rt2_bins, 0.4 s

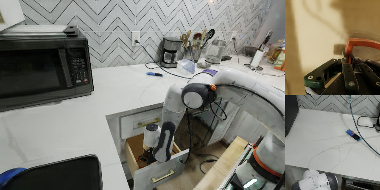R 474 173 -449, -1 0 -100, 25 97 0, 7. Camera 87 610 477, 63 -56 -54, -63 -78 6

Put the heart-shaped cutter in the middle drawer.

0 128 128 128 128 128 128 247
